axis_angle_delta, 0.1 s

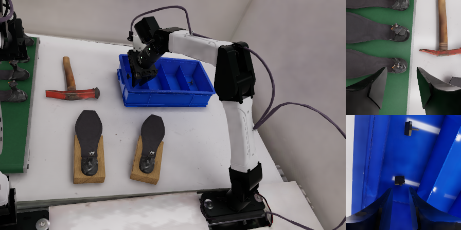R 462 -76 61, 38 15 -91, 29 -96 -3, 25. L 389 302 185, 74 -6 -67, 6 -99 15, 46. Camera -267 192 715, 61 -39 -69, -25 -92 30

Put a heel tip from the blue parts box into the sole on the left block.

right position: -0.3 0.2 -1.6; rotation: -0.55 0.84 0.00 1.8; gripper: 2.5
left position: 0.0 0.0 0.0; gripper: 4.6
